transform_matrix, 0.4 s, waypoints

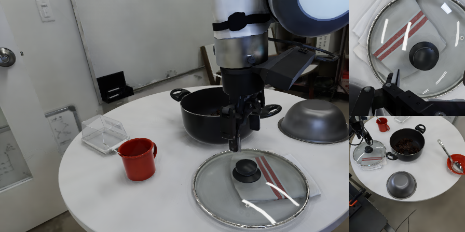R 437 139 125, -3 -5 -100, -5 100 -5, 85. Camera 233 527 398, 65 -63 -42, -73 -68 -12
matrix: -0.998 -0.053 -0.035 0.437 -0.052 0.998 -0.047 0.139 0.037 -0.045 -0.998 0.125; gripper: 0.085

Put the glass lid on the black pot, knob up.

matrix: -0.998 -0.055 -0.034 0.435 -0.053 0.998 -0.046 0.137 0.036 -0.044 -0.998 0.055; gripper: 0.080
